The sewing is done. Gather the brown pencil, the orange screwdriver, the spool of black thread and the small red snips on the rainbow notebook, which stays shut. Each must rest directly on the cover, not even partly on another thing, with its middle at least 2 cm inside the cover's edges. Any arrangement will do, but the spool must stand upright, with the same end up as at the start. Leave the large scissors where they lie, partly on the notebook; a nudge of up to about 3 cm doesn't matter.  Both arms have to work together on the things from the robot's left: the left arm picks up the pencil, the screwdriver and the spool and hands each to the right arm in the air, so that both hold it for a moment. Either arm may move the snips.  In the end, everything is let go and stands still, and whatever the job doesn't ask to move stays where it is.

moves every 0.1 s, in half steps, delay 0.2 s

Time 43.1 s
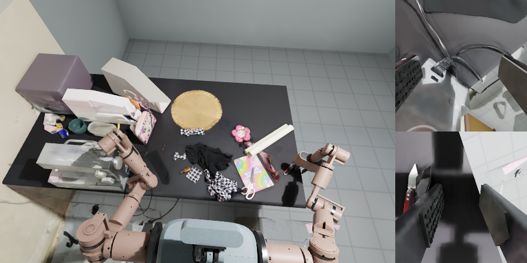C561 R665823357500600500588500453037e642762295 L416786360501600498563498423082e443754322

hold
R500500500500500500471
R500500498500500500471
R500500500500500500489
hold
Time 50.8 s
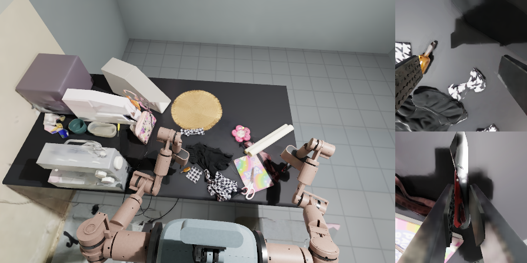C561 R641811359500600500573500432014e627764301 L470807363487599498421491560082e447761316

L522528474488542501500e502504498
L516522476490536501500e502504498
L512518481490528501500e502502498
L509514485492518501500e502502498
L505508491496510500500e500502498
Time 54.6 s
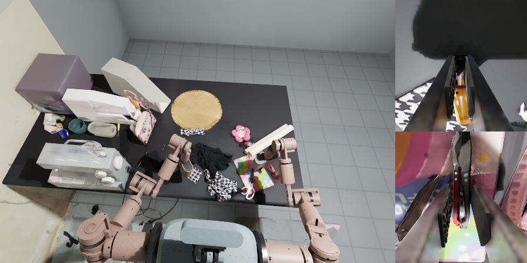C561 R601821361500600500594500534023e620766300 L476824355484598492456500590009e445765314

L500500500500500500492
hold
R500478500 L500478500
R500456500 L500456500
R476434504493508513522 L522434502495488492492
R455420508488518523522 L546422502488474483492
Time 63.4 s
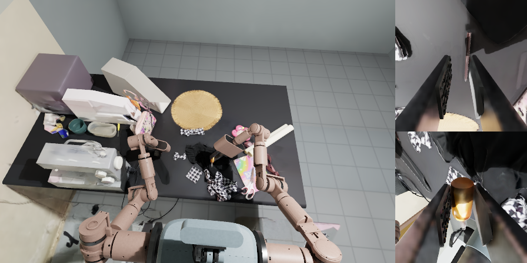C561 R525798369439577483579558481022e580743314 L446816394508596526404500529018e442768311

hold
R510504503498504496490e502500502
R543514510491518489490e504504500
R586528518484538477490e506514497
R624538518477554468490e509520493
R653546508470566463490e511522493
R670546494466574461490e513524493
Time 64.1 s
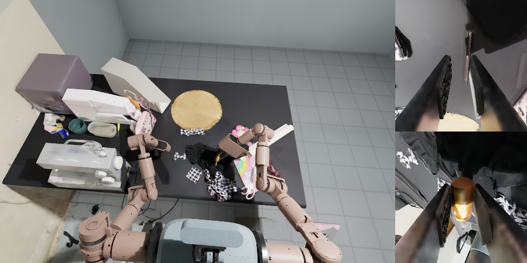C561 R537801372446583487580546461022e580745314 L446816394508596526404500529018e442768311

R669542478466576463490e513524493
R652536468471572467490e511524491
R619526465475558474490e509520491
R574516471485536485490e506512495
R529506487495514494490e502506498
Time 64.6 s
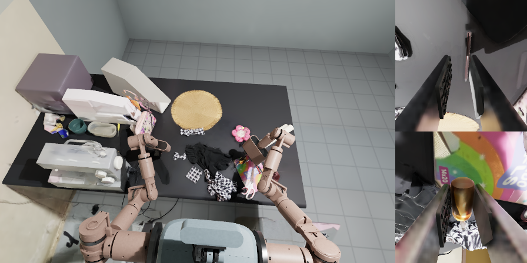C561 R577811368468594490544506411022e583750312 L446816394508596526404500529018e442768311

R506502497
hold
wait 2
R500510500 L496510498
R500518500 L490520497
R500514498 L492516497
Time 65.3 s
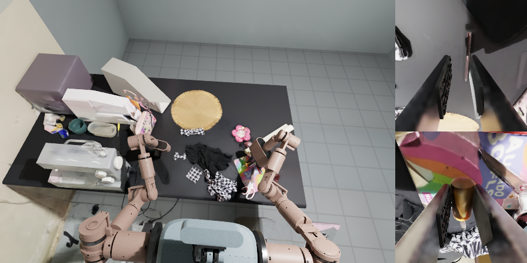C561 R584813365471595489534500406022e584752311 L446816394508596526404500529018e442768310

R500514500e518514494 L492518497
R500520500e522518494 L490522497e471516495
R504516498 L494516497e472514499
R502516498 L490518499
R500520500 L492524499500502500500
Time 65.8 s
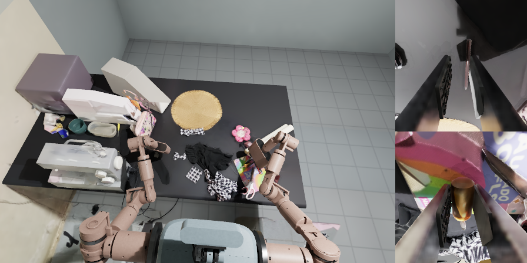C561 R583817365471595489534500406022e586755310 L445821394508596527405500530018e439771308

R500520500 L496522496
R500514500e520512496 L498516498
R500508500e518510496 L500508500
R504504498 Le490502501
R502500500500500500514 L500500500500500500482e490502503
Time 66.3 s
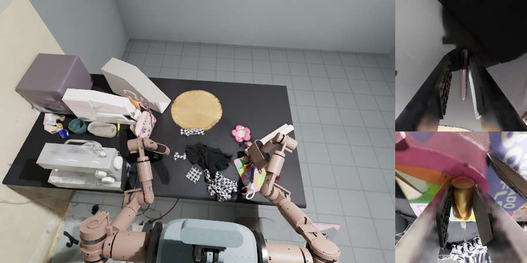C561 R583821366470595490534500406022e588757309 L444825393508596526405500531018e437773307

R502500500500500500512 L498500498500500500482
R502502500500500500505
hold
hold
hold
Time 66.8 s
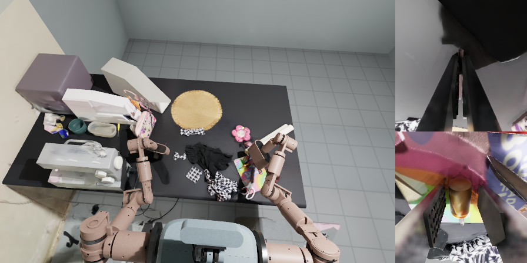C561 R583821366470595490534500406033e589757309 L444825394509596527405500531002e436773307

R500478500 L506488497
R500456500 L512476495
R478434502508488503495 L537458486495498486499
R454420504519476508495 L558446476491496471499
R426420505523472510500e479502492 L578432471490496463499
R410426507523472510500e477500492 L585426466490496463499e513484511
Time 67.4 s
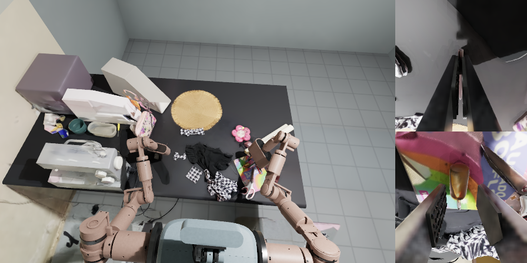C561 R580810365469595492542506409030e587756309 L450819390517596523405510529002e437772309

R444460503515482505500 L554452481496498478499e503492506
R484488502504494502500 L514484497
hold
hold
hold
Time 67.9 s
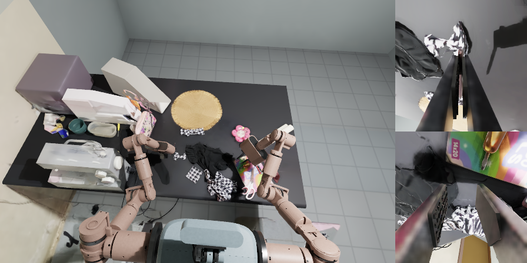C561 R568800366466594498553518417029e583756308 L461809385533592519408527527002e440769311

hold
L514498499500500498499e504502496
L553494491501498494499e515506487
L602488478501498488499e528510475
L647480460500498480499e537512464
L673472441498498474499e544514458
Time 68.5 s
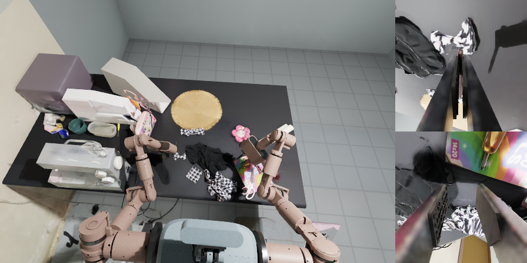C561 R568800366466594498553518417029e583756308 L467807385535591520408530524002e441770309

L683466422495500472499e546512453
L680460411491502473499e544510454
L658460409490504475499e538506460
L623466420492504481499e529506467
L575478445495502488499e518504476
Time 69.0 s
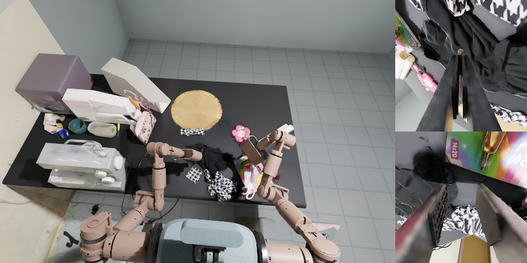C561 R568800366466594498553518417029e583756308 L510799368554582517416551519002e451773299

L530490475497502494499e507502489
L508498495
hold
hold
hold
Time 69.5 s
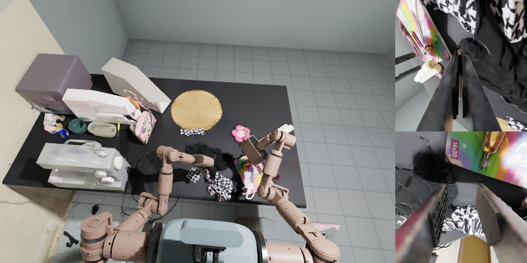C561 R568800366466594498553518417029e583756308 L525795358561578513421558520002e455773295

R484498505506492501500e496504496
R445494515523470508500e489512487
R398484522540448514500e482522478
R359472515550434519500e479528470
R346460503552432523500e479528468
R362458489546442522500e481524472
R408470487530462515500e486516481
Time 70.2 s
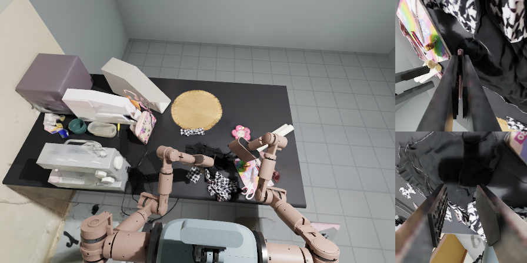C561 R546795370453588510576546453029e580760304 L525795358561578513421558520002e455773295

R463490491511486507500e493506493
R492498499
hold
hold
hold
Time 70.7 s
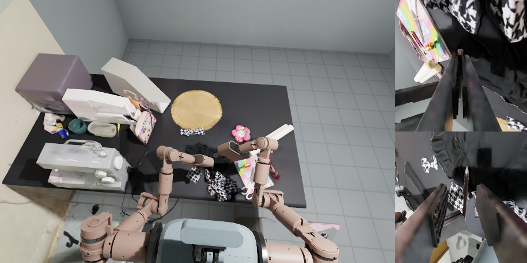C561 R530790368443581513579559481029e578763300 L525795358561578513421558520002e455773295

R492518503e497504494
R476550506e493514485
R472558505e490514481
R484532500e493508491
R494508499
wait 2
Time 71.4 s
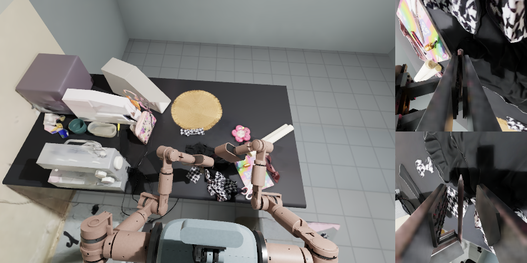C561 R526798370443581514578559480029e576765298 L525795358561578513421558520002e455773295

hold
hold
R500500500500500500471
R500500500500498500471
R500500500500498500493
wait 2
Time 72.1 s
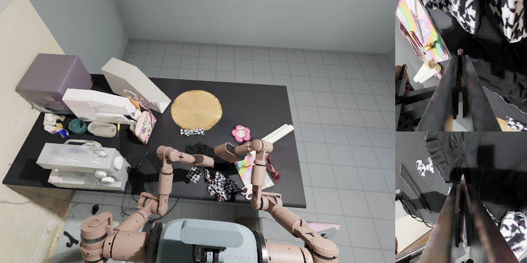C561 R526799370442581513578559480004e576765298 L525795358561578513421558519002e455773295

hold
hold
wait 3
L500500500500500500521
L500500500500500500521
L498500500500500500509
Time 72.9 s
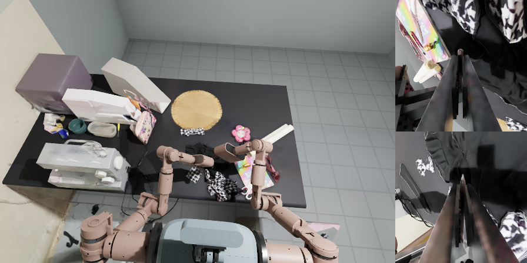C561 R526799370442581513579559482004e576765298 L525795358561578513421558519012e455773295

hold
hold
hold
L482474496
L461450490
L431436494496484502536e465498537
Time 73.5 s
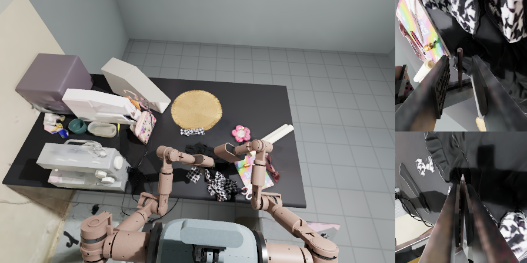C561 R526799370442581513578559481004e576765298 L524795357561578513421558519022e454773296

L409432499490468505536e458496544
L430456503496478504514
L464480503500490502500
L480490502498494500500e474502519
L482492502498494500500e468502521
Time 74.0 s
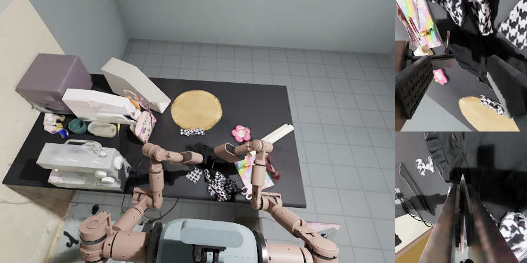C561 R526799370442581513578559481004e576765298 L508781357557580519418557504057e448772303

L480494504
L484494502500496502500
L488494501
L488494501498496500500e475500516
L488494499e470500519
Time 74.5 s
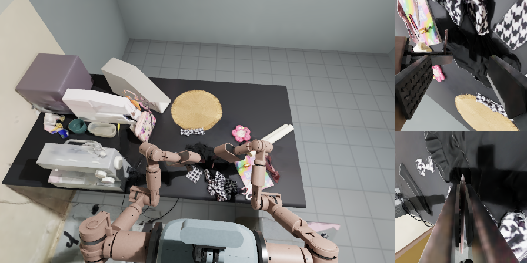C561 R526799370442581513578559481004e576765298 L505779357556580520418557500057e444772305

L488496501500498502500
L490496501
L492496501500498500500
L492496501
L494498501498496500500e479500512
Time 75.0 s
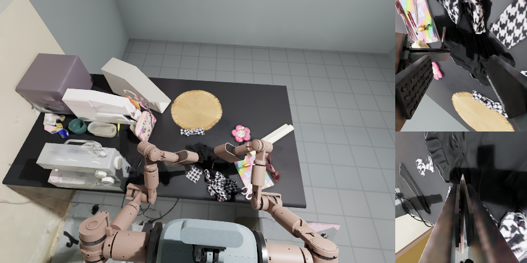C561 R526799370442581513578559481004e576765298 L502778357555581521418557497057e441772308

L494498501e475498514
L492498501
L494498501
L496498500
L496498500500498500500
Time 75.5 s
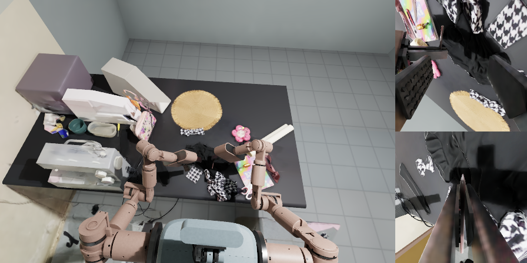C561 R526799370442581513578559481004e576765298 L500778357555581521418557495057e438771310

L494498501
L494498501500498500500e483498510
L494498501e481498512
L494498501500498502500
L496498500
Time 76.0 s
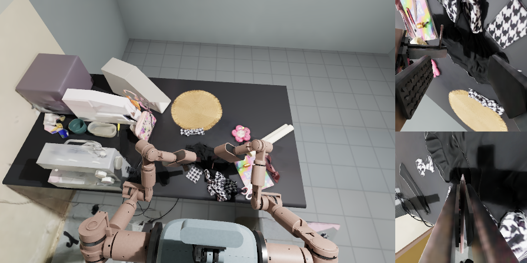C561 R526799370442581513578559481004e576765298 L499777357555581521418557494057e436771311

L496498500
hold
hold
Le490500505
Le490500505
